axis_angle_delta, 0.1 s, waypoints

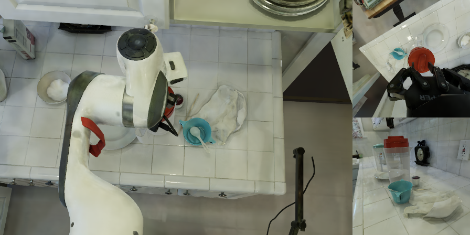R 526 -57 515, 4 -3 -100, 46 89 -1, 51. Camera 229 -123 1378, 27 0 -96, 2 -100 0

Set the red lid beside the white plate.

position: 1.5 0.2 0.0; rotation: 0.17 0.16 -0.97 3.1; gripper: 5.2
